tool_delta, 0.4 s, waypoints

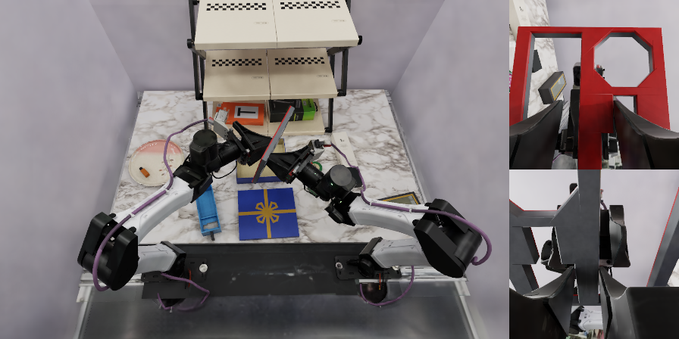R 41 653 421, -76 -19 62, -15 98 12, 23. L 36 649 463, 81 8 58, 17 -98 -11, 53. Camera 929, 0 86 51, 100 0 0

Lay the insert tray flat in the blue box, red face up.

R499498499501499500484 L500510502498500500500
